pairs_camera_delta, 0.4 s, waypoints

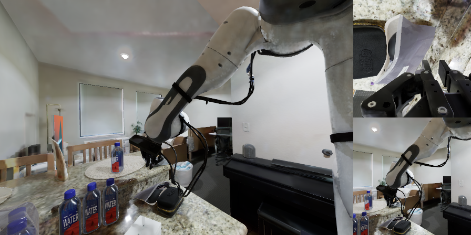R -134 239 557, -22 93 29, -89 -32 34, 18. Camera 445, -2 -100 1

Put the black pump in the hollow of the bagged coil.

position x=+43 y=+44 z=-28 rotation rx=-4.8 ry=+13.4 rz=+3.8 grip=-6
